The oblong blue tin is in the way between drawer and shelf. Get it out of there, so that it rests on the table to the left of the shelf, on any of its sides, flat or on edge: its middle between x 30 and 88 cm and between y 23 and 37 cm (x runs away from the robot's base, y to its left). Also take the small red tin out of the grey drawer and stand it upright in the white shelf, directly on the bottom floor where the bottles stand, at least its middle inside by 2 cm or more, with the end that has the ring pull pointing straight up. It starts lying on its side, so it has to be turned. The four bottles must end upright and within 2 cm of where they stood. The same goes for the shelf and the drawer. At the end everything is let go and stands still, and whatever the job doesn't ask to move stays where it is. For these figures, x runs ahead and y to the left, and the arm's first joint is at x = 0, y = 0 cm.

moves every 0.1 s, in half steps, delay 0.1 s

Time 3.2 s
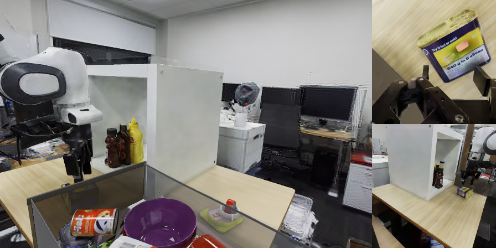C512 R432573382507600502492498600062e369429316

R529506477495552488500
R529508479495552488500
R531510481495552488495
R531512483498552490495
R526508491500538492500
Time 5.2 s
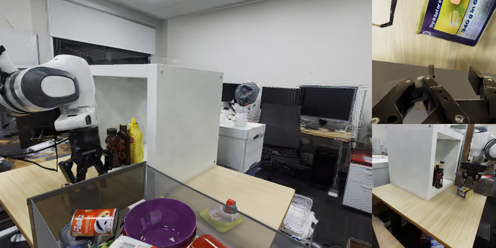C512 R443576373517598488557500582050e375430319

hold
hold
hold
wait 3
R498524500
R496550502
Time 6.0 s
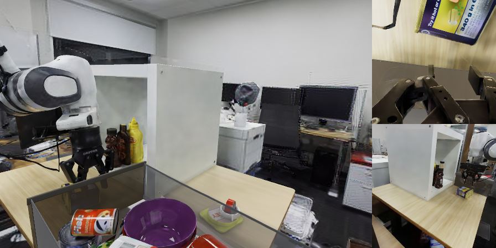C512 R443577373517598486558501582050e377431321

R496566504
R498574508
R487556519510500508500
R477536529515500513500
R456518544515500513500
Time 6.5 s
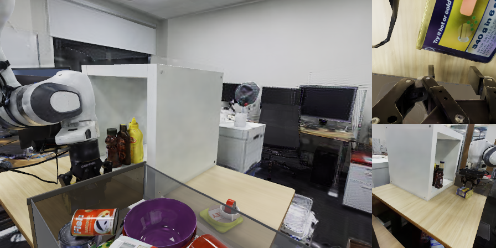C512 R440586374514598487558502581050e382433325

R440506557515498513500
R429502561515496511500
R421502563515496511500
R417502562512496509500
R414502558512496509500
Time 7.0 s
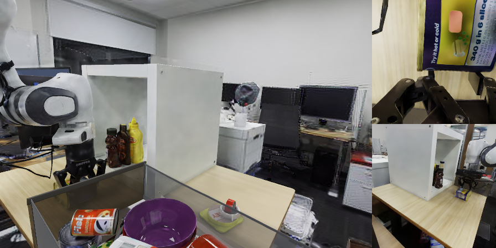C512 R429587384507599492558502581050e381434327

R412502556512498509500
R412504556512498509500
R416504554512498509500
R418504554510498508500
R418506554508498504500
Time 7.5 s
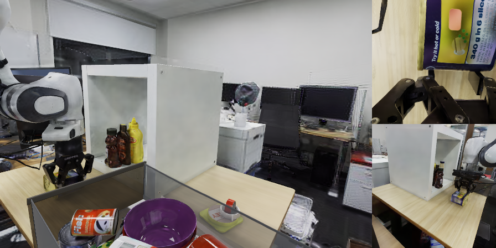C512 R413587395501600497558502582050e378434330

R420506555508498502500
R418506560506502502500
R417506562506502502500
R421506563
R421506563
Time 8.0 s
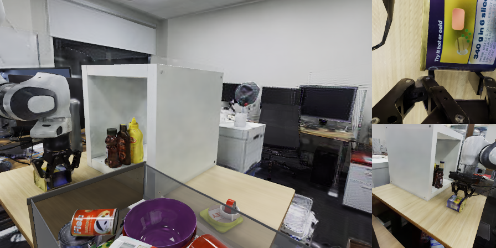C512 R396588405500600498557502582050e376435333

R421506563
R423508561
R423508561
R421508561
R423506561
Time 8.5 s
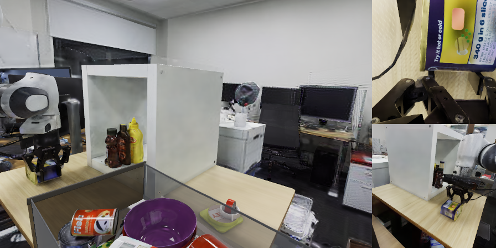C512 R383588414500600500557500582050e374436338

R428506555
R434506551
R471492525
R504476504
R533436483
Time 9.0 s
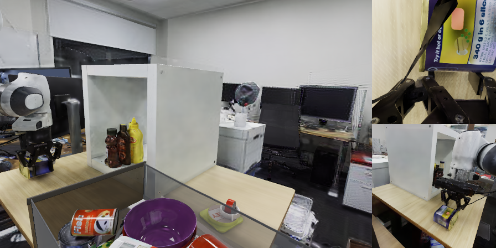C512 R373588422500600500557501582050e372437340

R549396468
R556358458
R558338449
R536376454
R516424461
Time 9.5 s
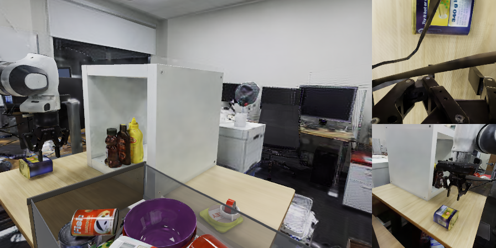C512 R383568419499600499558501581050e367432329

R501468468
R495494474
R495502480
R495500486
R498496492
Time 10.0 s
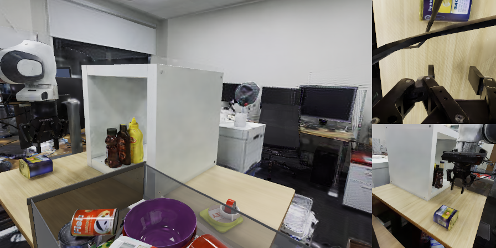C512 R383565416500600498558502582050e362430322

R502492496
R502494498
R502496500
hold
R502502504
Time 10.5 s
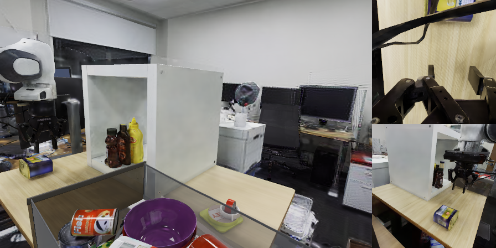C512 R383563415500600499557501582050e361430321

R502502504
R500502504
R500502504
R498504502
R498504502
R498504502
R498502502
R498502502
R498502502
hold
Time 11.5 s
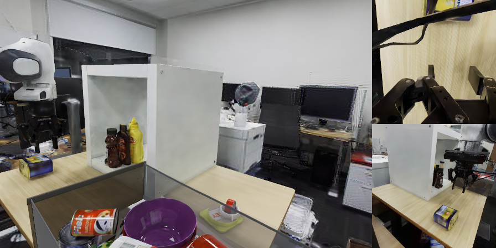C512 R383564415500600500557500582050e361429320

hold
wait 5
R521492483500494498500
R544486462498488496500
R564480443498484492500
R552480446498488492500
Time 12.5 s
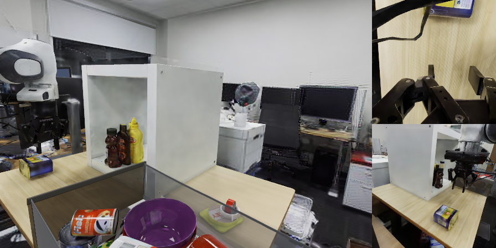C512 R388564413500600500554500584050e361429319

R555474434498486490505
R559470427498484490505
R568468417495480488500
R555472428496486490500
R557472423494486490500
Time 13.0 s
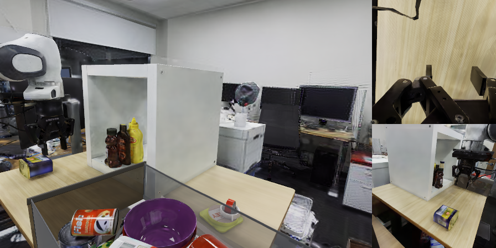C512 R398561405503600501546498589055e359428314

R559470421494484490500
R568468413493480488500
R553474426494486490500
R553474424494484490506
R557476419494482490506
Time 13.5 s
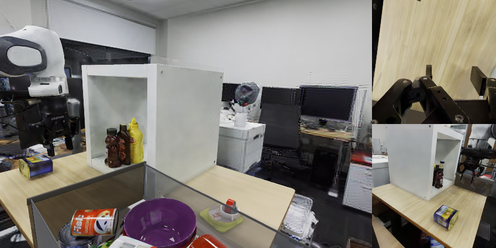C512 R409557395507600501536497593059e356428307

R566474413493480488505
R551478426494486490500
R553480426494486490500
R555482424494484490500
R564484415493480488500
